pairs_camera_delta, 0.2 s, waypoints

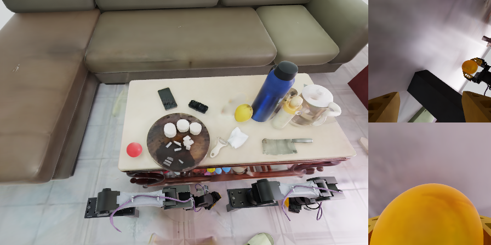R 695 528 1146, 7 55 83, -27 82 -51, 65. L 209 500 1123, 78 18 60, 48 -78 -39, 55. Camera 1290, 0 -53 -85

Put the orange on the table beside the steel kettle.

R: position x=+21 y=-24 z=-33 rotation rx=-0.4 ry=+0.5 rz=-0.4 grip=-7 | L: position x=-1 y=+1 z=+1 rotation rx=-0.1 ry=+0.0 rz=+0.1 grip=+1
